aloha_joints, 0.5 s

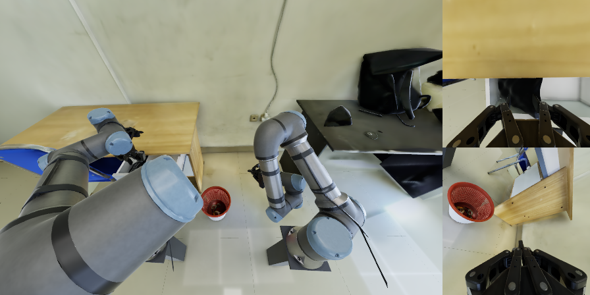R joints -54 -148 -152 89 102 -77, 400 -153 -197, 55 66 -50, 57 14 81, 0. L joints -44 -63 -132 -69 91 43, 312 490 -11, 7 9 -99, 6 -99 -9, 54. Camera -111 -2 548, 70 5 -72, 4 -100 -3
[-0.759, -1.102, -2.295, -1.203, 1.591, 0.749, 0.61, -0.939, -2.575, -2.659, 1.551, 1.781, -1.349, 0.00]

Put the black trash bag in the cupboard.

[-0.652, -1.134, -2.194, -1.308, 1.556, 0.848, 0.60, -0.939, -2.575, -2.659, 1.551, 1.781, -1.349, 0.00]
